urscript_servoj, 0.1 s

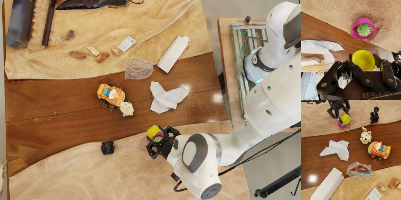R joints 53 27 -9 -115 -48 124 131, 507 296 94, 41 -53 -75, 79 62 0, 59. Camera 525 344 974, -1 -21 -98, -100 5 0
servoj([0.9230, 0.4732, -0.1630, -2.0095, -0.8408, 2.1696, 2.2806])
rq_move(86)

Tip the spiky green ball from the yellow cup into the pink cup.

servoj([0.7870, 0.3007, -0.1292, -2.1725, -0.6591, 2.3506, 2.1042])
rq_move(202)
